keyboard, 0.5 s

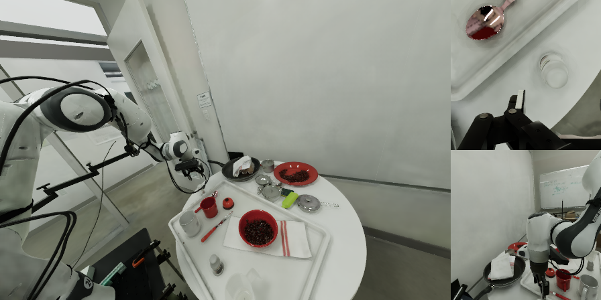R -323 456 719, 0 100 3, -100 0 -3, 71. Camera 592, -10 38 92, 97 25 0

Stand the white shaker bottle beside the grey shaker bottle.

-
